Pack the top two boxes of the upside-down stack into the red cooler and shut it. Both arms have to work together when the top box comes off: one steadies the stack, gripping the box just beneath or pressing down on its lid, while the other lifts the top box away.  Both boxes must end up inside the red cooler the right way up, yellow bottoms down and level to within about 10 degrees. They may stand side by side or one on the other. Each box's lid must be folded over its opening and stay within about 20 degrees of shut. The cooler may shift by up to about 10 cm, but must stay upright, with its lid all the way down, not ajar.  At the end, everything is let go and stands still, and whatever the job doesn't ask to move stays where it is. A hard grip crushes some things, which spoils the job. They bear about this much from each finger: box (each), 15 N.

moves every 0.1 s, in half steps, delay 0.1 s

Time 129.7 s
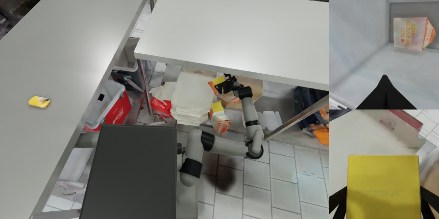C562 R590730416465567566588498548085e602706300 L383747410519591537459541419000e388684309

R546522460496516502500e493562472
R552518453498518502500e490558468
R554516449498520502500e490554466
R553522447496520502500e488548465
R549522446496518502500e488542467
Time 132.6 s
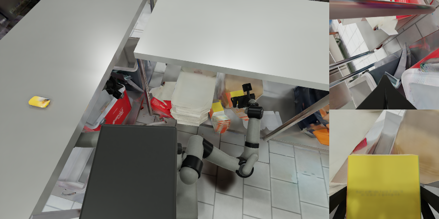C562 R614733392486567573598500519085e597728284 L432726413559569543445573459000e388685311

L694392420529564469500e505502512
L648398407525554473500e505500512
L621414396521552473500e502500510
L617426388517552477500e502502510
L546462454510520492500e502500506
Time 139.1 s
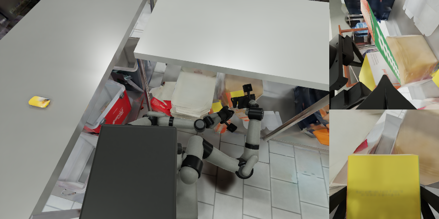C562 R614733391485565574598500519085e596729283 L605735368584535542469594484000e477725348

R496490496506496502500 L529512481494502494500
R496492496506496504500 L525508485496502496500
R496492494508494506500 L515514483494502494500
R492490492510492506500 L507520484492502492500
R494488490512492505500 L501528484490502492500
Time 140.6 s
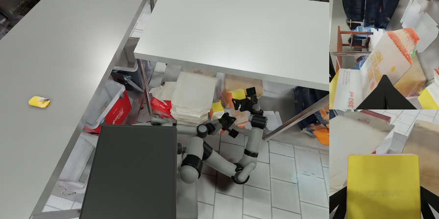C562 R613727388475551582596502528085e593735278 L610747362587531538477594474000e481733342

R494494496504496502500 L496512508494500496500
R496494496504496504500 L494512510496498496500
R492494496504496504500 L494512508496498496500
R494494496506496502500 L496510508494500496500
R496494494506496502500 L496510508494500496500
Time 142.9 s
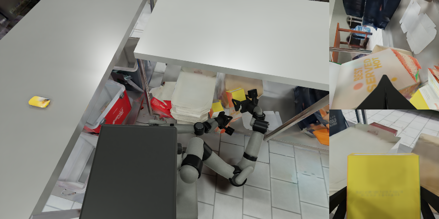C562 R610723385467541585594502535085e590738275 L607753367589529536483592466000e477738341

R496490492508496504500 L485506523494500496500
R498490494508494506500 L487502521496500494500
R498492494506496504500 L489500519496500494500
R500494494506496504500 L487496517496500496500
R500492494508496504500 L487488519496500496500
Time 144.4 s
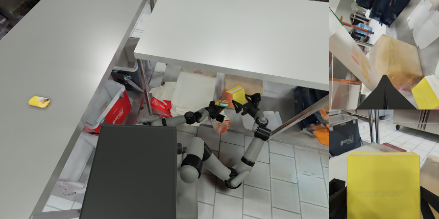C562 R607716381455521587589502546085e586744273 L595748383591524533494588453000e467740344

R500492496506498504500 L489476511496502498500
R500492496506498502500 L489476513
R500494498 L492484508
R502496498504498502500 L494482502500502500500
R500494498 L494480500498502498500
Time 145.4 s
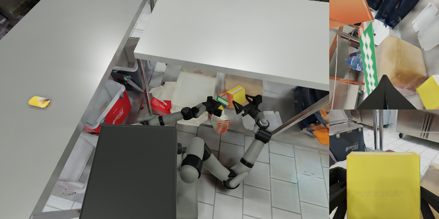C562 R606714379452514586587501549085e584746272 L591740387592522531497586449000e463739345

R502496500502498502500 L496486502
R500496500 L498486502
R500496500 L498486500
R500498500502500500500 L498486500500500500500
R500498500502498502500 L498484500
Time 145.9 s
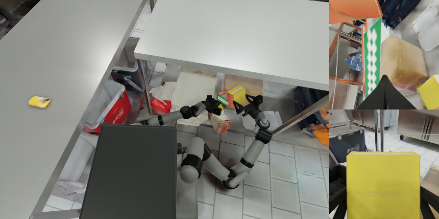C562 R606713379451512586587501550085e584746272 L590738388593522531497586448000e462739346

R500498500 L498484500498500498500
R500496500502498502500 L496484500
R500498500 L496486500
R500498500504500502500 L496490502
R500498498 L498488502
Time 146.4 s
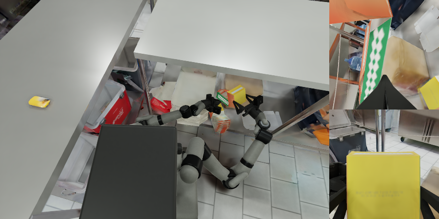C562 R606712378450510586586500551085e584746273 L589736388593521531498585447000e462739346

L498488500500502500500
L500490498
L500494498
L502496498
L502496498
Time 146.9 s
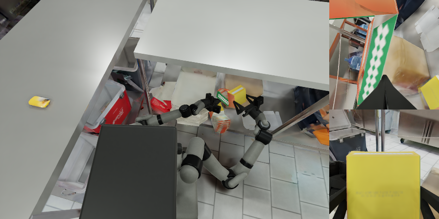C562 R606712378450509586586501550085e583747273 L589735389593521531499585447000e461738346

L502496498
L502496498
L502496498
L500496498
hold
hold
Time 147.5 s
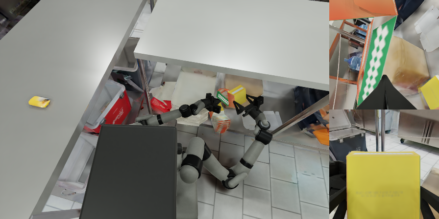C562 R606712378450509586586501550085e583747273 L589735389593521530498585447000e461738346

hold
hold
L498504500498500500500e498500500
L492512498494502502500e490498502
L480522495488504505500e478496505
L468534494482506509500e464492506
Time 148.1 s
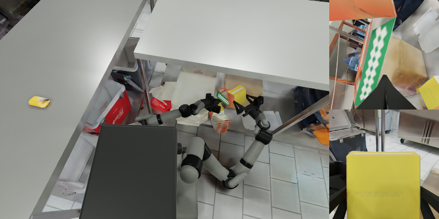C562 R606712378450509586586501550085e583747273 L588735388593522529497583445000e460738347

L458542492477506511500e454488508
L447546491473506511500e446484509
L437548485469508512500e436478509
L427548482467508514500e430472507
L421544478465508516500e426466506
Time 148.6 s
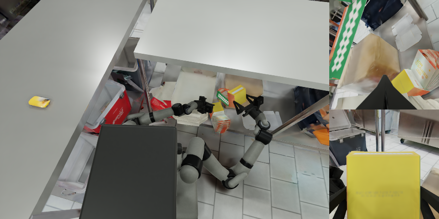C562 R606712378450509586586501550085e583747273 L577744384593535515486567427000e448734348

L417536472463508516500e426462502
L414526468461508514500e426456500
L412518468461506514500e426452496
L414510466463506514500e429448491
L418500462463504512500e433446489
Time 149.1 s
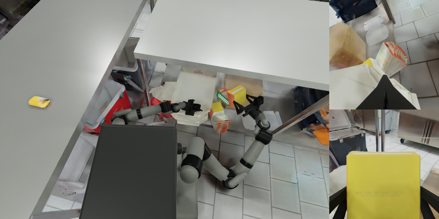C562 R606712378450509586586500550085e583747273 L557749376589546494475536410000e430724349

L422492462464504510500e437446485
L428488463466504508500e443448483
L438486465470502507500e451454482
L448484468474500507500e461458482
L458484470478502505500e469466483
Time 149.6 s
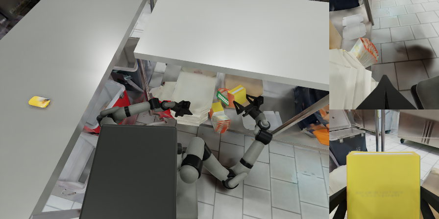C562 R606712378450509586586500550085e583747273 L541744367586546477470508405000e417712345

L469490479484500503500e477474487
L479498489490500502500e486486491
L492502492e494494496
L498504494
L500504496
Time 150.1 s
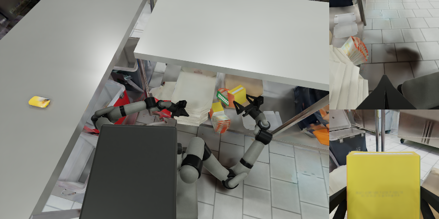C562 R606712378450509586586500550085e583747273 L536742364585545472470498405000e413707343

L498504496
L498504496
L500504496
L500504498
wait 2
L500504504e502500502
L497510516498498506500e506498506
L494518534495498512500e515496513
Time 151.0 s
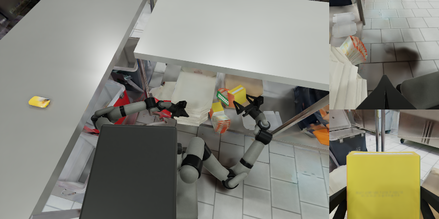C562 R606712378450509586586500550085e583747273 L535743363584546472470497405000e413707343

L493524554491496518500e525492521
L491520571489494523500e533488526
L492514574487494525500e541484528
L492508578483492525500e548482530
L492500576477490523500e554478531
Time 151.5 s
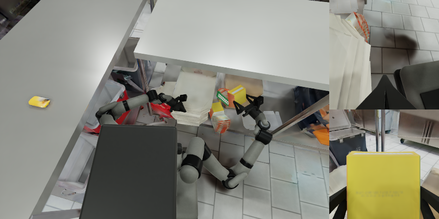C562 R606712378450509586586501550085e583747273 L532750377575558469476481405000e420704348

L494488572473488521500e557474529
L497474564469488520500e561470529
L505462552463486516500e565468527
L512450539461486512500e569466523
L517442529458484508500e569464517
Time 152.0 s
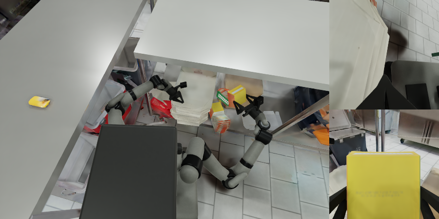C562 R606712378450509586586501550085e583747273 L529747393567562459493451413000e434698355

L523434519458484504500e567464513
L526432509458486500500e565466509
L530432501460488498500e560468505
L530436499462488496500e556470501
L530440497466488494500e548474500
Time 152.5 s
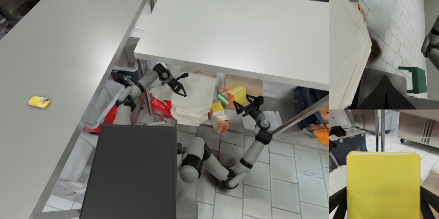C562 R606712378450509586586501550085e583747273 L533732396571547448505422437000e449690357

L526450495472490495500e538478498
L520460495480494495500e528484499
L514474497490496496500e518490499
L506488502e508496500
L502496504
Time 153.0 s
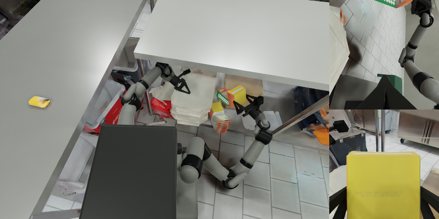C562 R606712378450509586586501550085e583747273 L538723394576534444505412453000e457686357

L500500506
L500498506
L500498506
hold
hold
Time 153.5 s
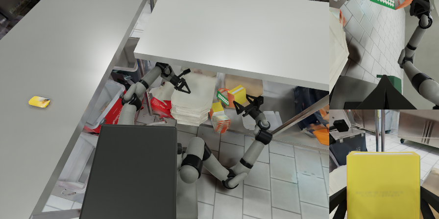C562 R606712378450509586586501550085e583747273 L538723395576534445505412453000e457686357

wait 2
R488504497506494502500 L500500500500500500540
R478508493514492503500 L500500500500500500540
R472512491518490503500 L500500500500500500540
R473512489516490503500 L500500500500500500540
R473510489514490503500 L500500500500500500528
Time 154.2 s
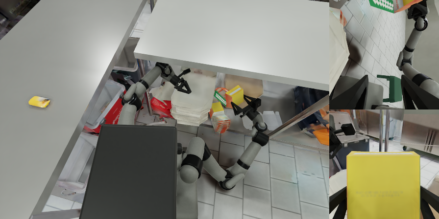C562 R603714377446500584584497554085e580750272 L538723395576534445505412453049e457686357

R471508487516490503500 L500500500500500500514
R469510487518490503500 Le506488496
R473512489516490503500 Le506488496
R473512489516490503500
R471510487516490503500
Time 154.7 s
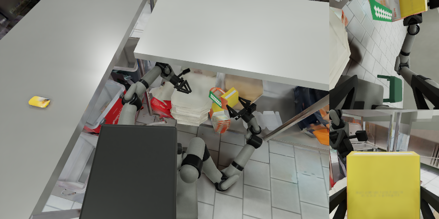C562 R596716375440487579580491560085e574756270 L538723395576535446506412453069e458684357

R469512487516490503500
R473510487516490503500
R473510489516490503500
R471510489516490503500
R471510487516490503500
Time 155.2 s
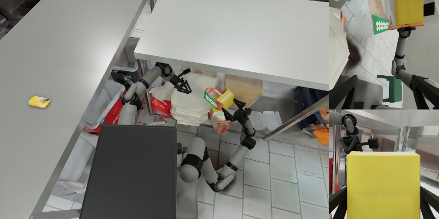C562 R589719373434475571575485564085e569760270 L538722395576534445506412453069e458684357

R473510487516490503500
R484506491510494502500
R486506493508494502500
R484504491512494499500
R480506491512492501500
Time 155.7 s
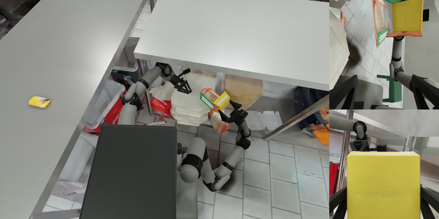C562 R585720371431466564572480567085e565763271 L538722395576534445506412453069e458684357

R484506493510494502500 Le506490496
R484506493510496500500 Le506490496
R486506493510496500500
R488504495508496500500e506496492
R490504496506496500500e510494490
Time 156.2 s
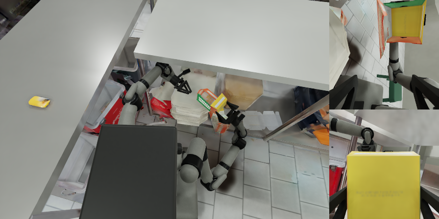C562 R581722370429459558569476568085e562765271 L538723395576534445506412453069e459683356

R490508496504496500500
R492506496504496500500
R492506496506496502500
R494506494506496500500
R492506494506496500500e506496494
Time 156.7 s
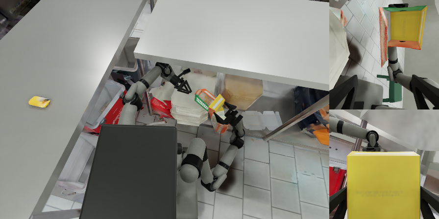C562 R578723369428456553567473569085e562764270 L538722395576534445506412453069e459683356

R494504494506498500500e510494492
R492508496504496502500
R494508498504498502500
R494506496504498500500
R492506494506496498500
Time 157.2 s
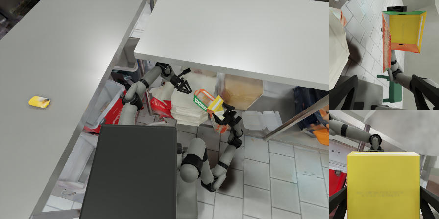C562 R576723369427453550566471569085e562764270 L538722395576534445506412453069e459683356

R492506496506496500500e512494493
R496506498e512492491
hold
hold
hold
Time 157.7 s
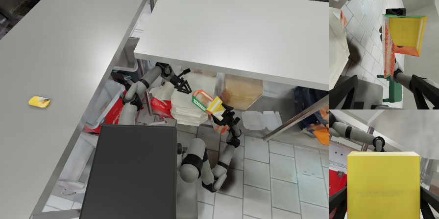C562 R574724368426451546565469570085e563764269 L538722395576534445506412453069e459683356

hold
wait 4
R479486511496502496500
R455470522494504492500
R443470527496500490500
R455480526
